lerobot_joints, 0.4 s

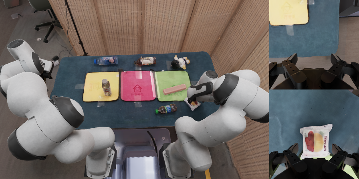R joints -75 14 45 -152 -30 159 103, 377 -418 55, 0 -1 -100, -51 86 -1, 85. L joints 11 -18 28 -134 10 117 79, 342 553 312, -1 1 -100, -100 1 1, 85. Camera -183 23 1161, 50 1 -86, 1 -100 0
{"right_j1.pos": -75.2, "right_j2.pos": 13.8, "right_j3.pos": 45.3, "right_j4.pos": -152.2, "right_j5.pos": -30.2, "right_j6.pos": 159.3, "right_j7.pos": 102.7, "right_grip.pos": 100, "left_j1.pos": 10.7, "left_j2.pos": -18.2, "left_j3.pos": 28.4, "left_j4.pos": -133.9, "left_j5.pos": 10.5, "left_j6.pos": 117.2, "left_j7.pos": 78.8, "left_grip.pos": 100}

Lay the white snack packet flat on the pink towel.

{"right_j1.pos": -68.5, "right_j2.pos": 18.7, "right_j3.pos": 36.7, "right_j4.pos": -150.5, "right_j5.pos": -39.3, "right_j6.pos": 162.0, "right_j7.pos": 109.5, "right_grip.pos": 99, "left_j1.pos": 10.7, "left_j2.pos": -18.2, "left_j3.pos": 28.4, "left_j4.pos": -133.9, "left_j5.pos": 10.5, "left_j6.pos": 117.2, "left_j7.pos": 78.8, "left_grip.pos": 100}
